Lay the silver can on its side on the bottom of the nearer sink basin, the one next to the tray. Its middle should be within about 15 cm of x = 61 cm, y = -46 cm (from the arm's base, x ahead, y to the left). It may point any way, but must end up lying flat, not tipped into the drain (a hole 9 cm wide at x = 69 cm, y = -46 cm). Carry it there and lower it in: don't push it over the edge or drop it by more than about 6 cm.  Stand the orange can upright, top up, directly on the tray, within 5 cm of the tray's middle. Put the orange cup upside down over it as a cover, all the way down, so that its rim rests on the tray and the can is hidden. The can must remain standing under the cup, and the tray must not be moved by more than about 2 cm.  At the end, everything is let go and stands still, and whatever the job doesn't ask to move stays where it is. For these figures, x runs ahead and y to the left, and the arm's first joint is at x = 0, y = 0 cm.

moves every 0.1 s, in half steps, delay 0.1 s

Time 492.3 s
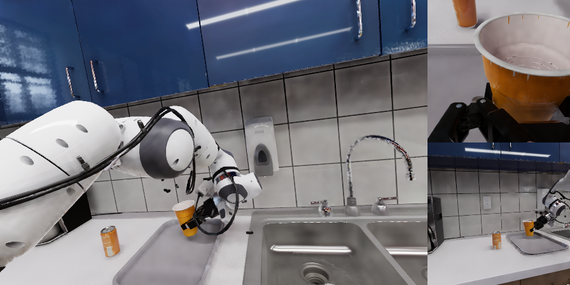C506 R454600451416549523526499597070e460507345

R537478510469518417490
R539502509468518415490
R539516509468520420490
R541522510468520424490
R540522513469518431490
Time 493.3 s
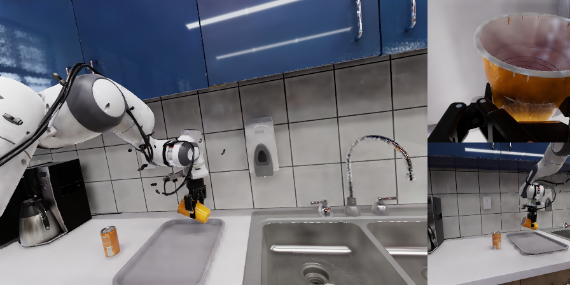C506 R468597455495600503542500591070e430490349

R527570527478512462490
R522578525479510468490
R515574520483508475490
R511566517485506483490
R507550514487506489490
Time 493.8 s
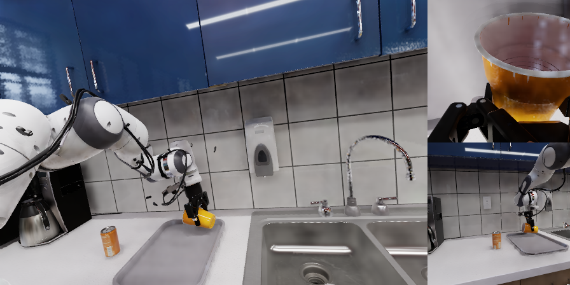C506 R472607457516599494546498589070e424500355

R504538512491504491490
R502524508492504493490
R499516507493504495490
R496512506494504496490
R495510507494504496490
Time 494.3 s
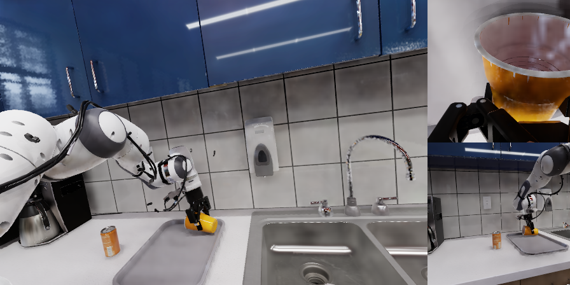C506 R473612458519598492547498588070e424505358

R496512505493502499490
R495512503493502499490
R495510507495502498490
R497504511
R497502513
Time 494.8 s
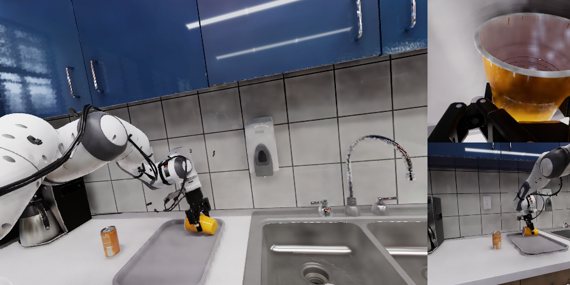C506 R473613458520597488548501588070e423507359

R497502508
R498502505
hold
hold
hold
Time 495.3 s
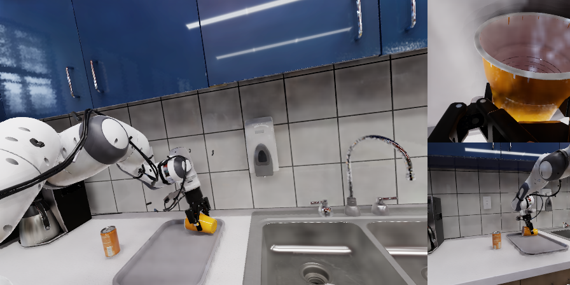C506 R473613459521597488548500587070e423509359

hold
R497500499501500502518
R497500499501500502518
R496486500501500502518
R493470504501500502511
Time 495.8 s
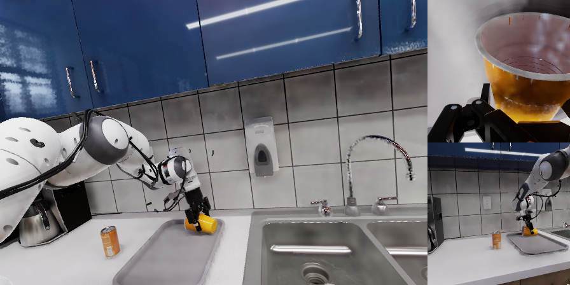C506 R473614459521597488548501587081e423509359

R484432508
R476398510
R448372504
R426358496502500504500
R387378477503500505500
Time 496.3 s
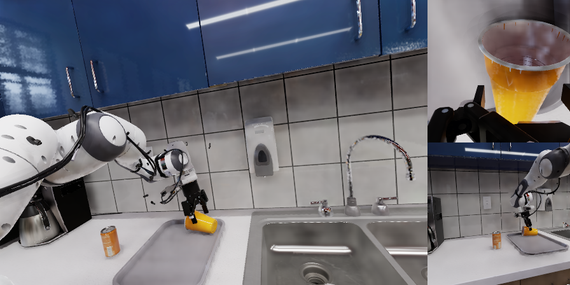C506 R469604462520597489548500587088e422506358

R358404461502500508500
R339434441500500509500
R328450429501500511500
R325456426502500512500
R327456427506500512500
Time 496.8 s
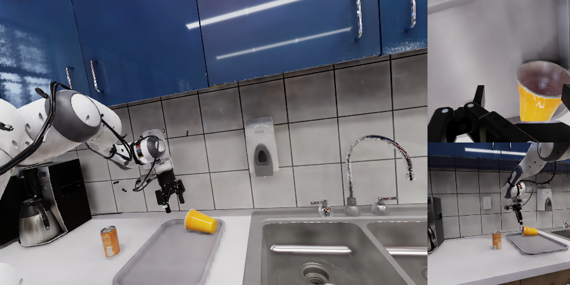C506 R442591460516598491549500587088e412494352

R329456431508498512500
R332456431508498512500
R333456433508498512500
R334456435509498513500
R345460440511500512500
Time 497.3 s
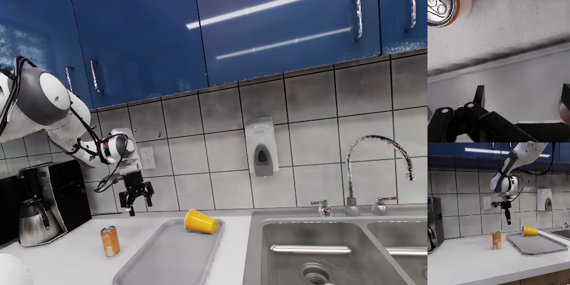C506 R409585452510599493549502587088e403483342

R356462444511500512500
R381470449510500511500
R400476455508500512500
R430486464508500512500
R454494472508500512500
